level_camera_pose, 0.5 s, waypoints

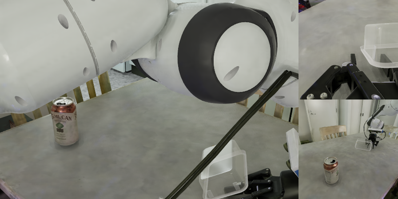R 168 519 613, -90 38 23, 26 4 96, 45. Camera 538, 0 43 90, 100 0 0
R542630403410538523526504596045

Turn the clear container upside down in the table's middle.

R550631400418553521524500597088
